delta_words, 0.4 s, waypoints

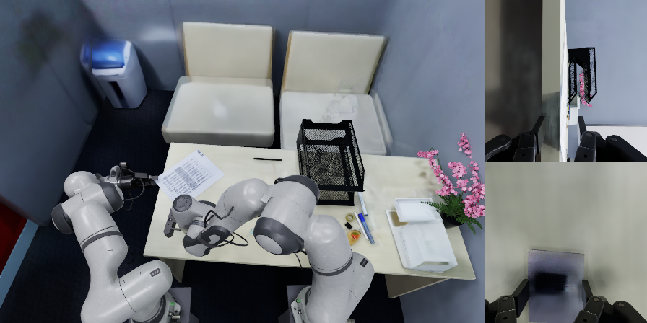R -185 1261 419, 0 100 0, 16 0 99, 63. L -400 1266 708, 99 0 14, 0 -100 0, 40. Camera 1271, 1 84 54, 100 -2 0

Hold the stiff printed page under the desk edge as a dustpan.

R right 1 down 3 tipaway 0 close 18 L right 3 away 1 ccw 1
